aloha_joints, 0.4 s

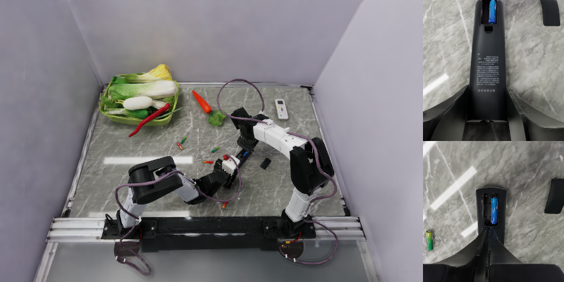R joints 29 103 73 -50 24 66, 330 -162 72, 37 -25 -89, -62 -79 -3, 5. L joints -67 116 42 50 -26 -10, 240 -88 18, 73 -59 -34, -63 -78 0, 47. Camera -181 20 953, 52 -3 -85, -1 -100 2
[-1.175, 2.016, 0.738, 0.879, -0.462, -0.177, 0.53, 0.505, 1.790, 1.282, -0.867, 0.415, 1.147, 0.05]

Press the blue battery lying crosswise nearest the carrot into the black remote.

[-1.175, 2.016, 0.738, 0.879, -0.462, -0.177, 0.02, 0.605, 1.893, 1.479, -0.952, 0.389, 1.105, 0.22]
